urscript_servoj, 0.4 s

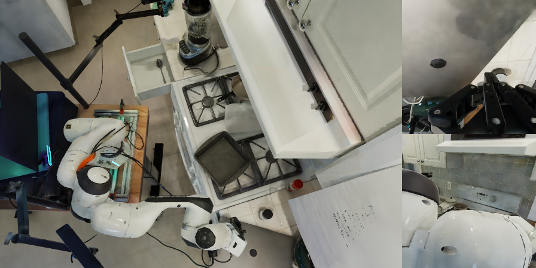R joints -89 56 63 -100 -44 147 -24, 640 -388 120, 49 8 -87, -18 98 -1, 0. Camera 457 -399 1404, -1 34 -94, 100 2 0
servoj([-1.5488, 0.9762, 1.1024, -1.7429, -0.7696, 2.5578, -0.4171])
rq_move(254)

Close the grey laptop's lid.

servoj([-1.4262, 1.1256, 1.0324, -1.4774, -0.7469, 2.5623, -0.4801])
rq_move(255)
